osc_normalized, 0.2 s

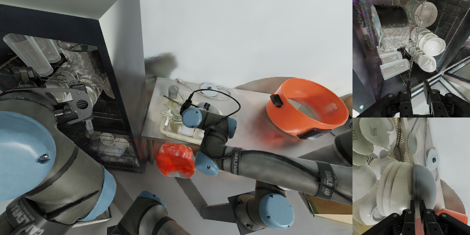R 499 -167 210, 51 -52 -69, 48 -49 73, 12. L 397 402 545, 78 37 -50, -54 1 -84, 26. Camera 88 148 838, 53 -20 -82, -20 -97 10

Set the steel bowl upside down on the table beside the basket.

[0.011, -0.008, -0.016, 0.000, 0.000, 0.000, 0.72, 0.000, 0.000, 0.000, 0.000, 0.000, 0.000, 0.41]
